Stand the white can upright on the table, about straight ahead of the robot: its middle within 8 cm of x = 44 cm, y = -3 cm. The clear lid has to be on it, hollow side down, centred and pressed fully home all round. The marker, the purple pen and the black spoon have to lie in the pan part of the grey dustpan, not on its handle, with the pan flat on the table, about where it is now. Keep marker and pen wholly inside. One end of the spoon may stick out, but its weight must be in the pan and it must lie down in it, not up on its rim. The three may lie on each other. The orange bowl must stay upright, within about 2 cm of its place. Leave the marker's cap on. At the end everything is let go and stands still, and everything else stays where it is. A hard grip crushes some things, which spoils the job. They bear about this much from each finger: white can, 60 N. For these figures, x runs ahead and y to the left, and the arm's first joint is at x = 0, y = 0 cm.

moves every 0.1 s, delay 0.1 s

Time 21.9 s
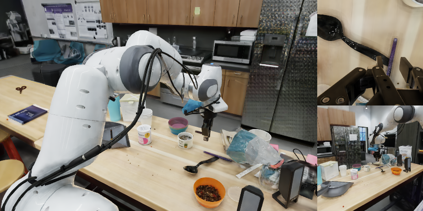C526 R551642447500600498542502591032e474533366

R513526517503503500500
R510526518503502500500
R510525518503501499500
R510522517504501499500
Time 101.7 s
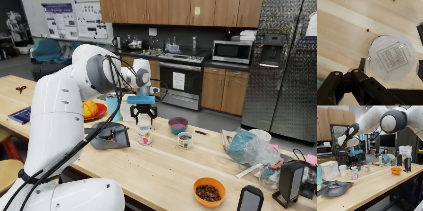C526 R474644484500599484401502516077e442545383

R497500501
R498501501
hold
hold
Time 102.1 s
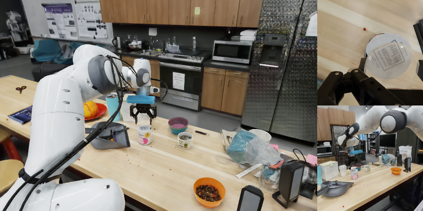C526 R473644485498599484401501516077e442546383

hold
hold
hold
hold
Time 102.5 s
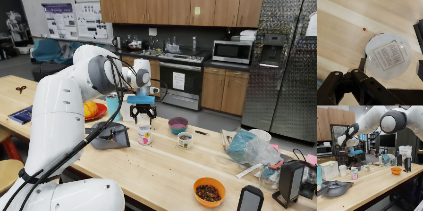C526 R473644485498599484401501515077e442546384

R502502498
R503505496
R504506496
R503508496
R502510497
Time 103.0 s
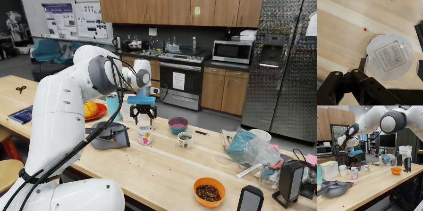C526 R473645484498599483401501515077e443546384

R501510497
R500509497
R500507498
R500505499
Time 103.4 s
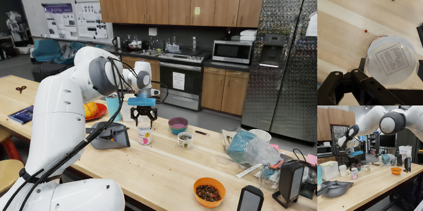C526 R473647483498598482401501515077e443547384

R500503500
R500503500
R500503500
R500502499
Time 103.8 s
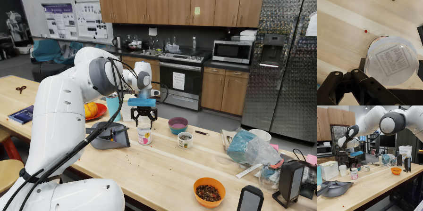C526 R474647483498598482401501515077e443547384

hold
hold
hold
hold
